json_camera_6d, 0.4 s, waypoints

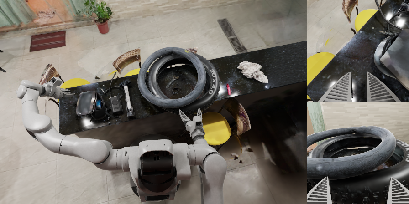R 243 57 1188, -7 -64 77, 100 -7 3, 118. L -602 -65 1285, 27 3 96, 79 57 -24, 29. Camera 1231, -1 -46 -89
{"right": {"position": [0.243, 0.057, 1.188], "rotation": [-0.032, -0.768, -0.639, 0.997, -0.069, 0.033], "gripper": 0.118}, "left": {"position": [-0.602, -0.065, 1.285], "rotation": [0.552, -0.824, -0.132, 0.788, 0.566, -0.240], "gripper": 0.029}}

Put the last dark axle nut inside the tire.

{"right": {"position": [0.243, 0.057, 1.188], "rotation": [-0.032, -0.768, -0.639, 0.997, -0.069, 0.033], "gripper": 0.118}, "left": {"position": [-0.613, 0.003, 1.306], "rotation": [0.505, -0.846, -0.174, 0.800, 0.534, -0.273], "gripper": 0.031}}
